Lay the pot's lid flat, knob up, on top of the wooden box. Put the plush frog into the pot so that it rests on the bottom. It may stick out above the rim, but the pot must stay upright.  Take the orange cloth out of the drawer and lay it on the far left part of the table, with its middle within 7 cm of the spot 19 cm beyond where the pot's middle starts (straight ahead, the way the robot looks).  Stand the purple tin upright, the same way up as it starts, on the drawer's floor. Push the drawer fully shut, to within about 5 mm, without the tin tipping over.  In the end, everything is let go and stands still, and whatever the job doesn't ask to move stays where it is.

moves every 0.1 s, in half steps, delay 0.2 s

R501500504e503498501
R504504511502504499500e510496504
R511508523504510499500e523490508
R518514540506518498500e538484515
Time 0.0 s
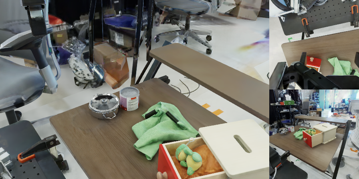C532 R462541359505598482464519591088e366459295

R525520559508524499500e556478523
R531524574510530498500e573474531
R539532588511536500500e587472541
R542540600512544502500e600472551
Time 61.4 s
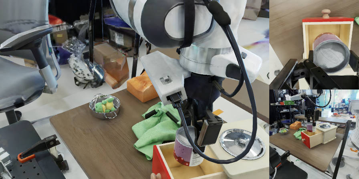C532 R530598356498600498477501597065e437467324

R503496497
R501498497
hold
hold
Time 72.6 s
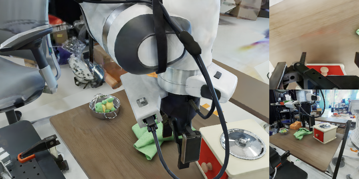C532 R522606354500600500476500597088e437466320

hold
hold
hold
hold
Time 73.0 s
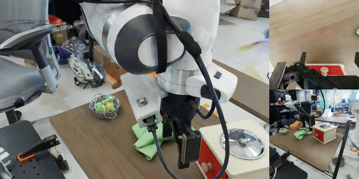C532 R522606354500600500476500597088e437466320

hold
hold
hold
hold
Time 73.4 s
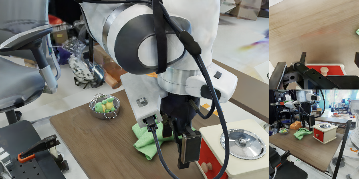C532 R522606354500600500476500597088e437466320

done
